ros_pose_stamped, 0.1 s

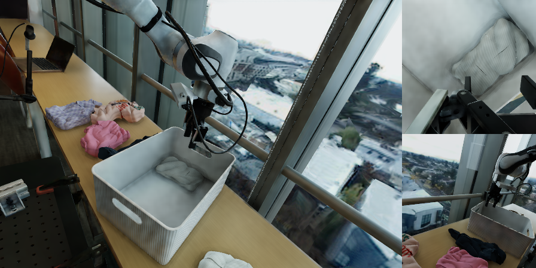R 686 32 190, -8 7 -99, 32 95 4, 62. Camera 304 -414 552, 61 63 -49, 78 -58 22
pose: {position: {x: 0.6864, y: 0.0325, z: 0.1897}, orientation: {x: -0.162, y: -0.985, z: -0.027, w: 0.044}}
gripper: {position: 0.0625}

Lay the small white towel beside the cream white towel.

pose: {position: {x: 0.6931, y: 0.0254, z: 0.1917}, orientation: {x: -0.149, y: -0.986, z: -0.044, w: 0.060}}
gripper: {position: 0.0624}
